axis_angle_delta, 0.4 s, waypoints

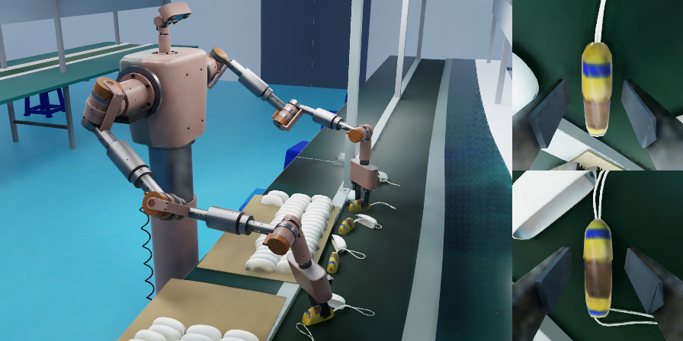R 673 -419 19, 23 25 -94, 72 -69 0, 47. L 652 360 17, 0 0 -100, 69 -72 0, 47. Camera 943 -1677 883, -32 88 -34, 94 34 0

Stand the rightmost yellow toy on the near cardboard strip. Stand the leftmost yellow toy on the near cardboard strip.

right position: -0.1 -0.1 -0.8; rotation: 0.49 0.85 -0.17 0.2; gripper: 0.0
left position: -0.1 -0.1 -0.8; rotation: -0.75 0.48 0.45 0.6; gripper: 0.0
